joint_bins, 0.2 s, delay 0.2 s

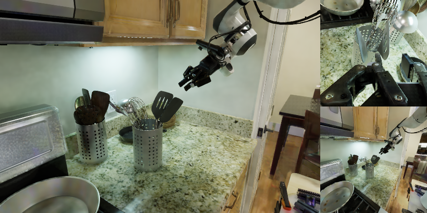R joints -11 5 -23 -119 60 104 44, 555 -130 316, 41 72 -57, 91 -36 20, 37. Camera 119 559 493, 60 -74 -32, -77 -63 1

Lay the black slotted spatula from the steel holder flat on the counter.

130 131 132 126 133 134 126 106
